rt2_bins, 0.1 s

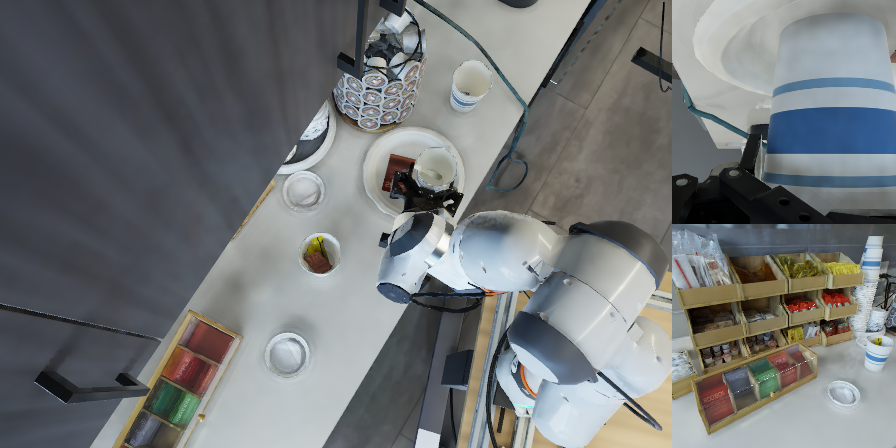R 308 -352 67, -7 -88 -47, 100 -8 0, 88. Camera 393 120 1389, 6 -22 -97, -96 -27 0

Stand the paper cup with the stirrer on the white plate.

0 129 138 128 128 128 128 0
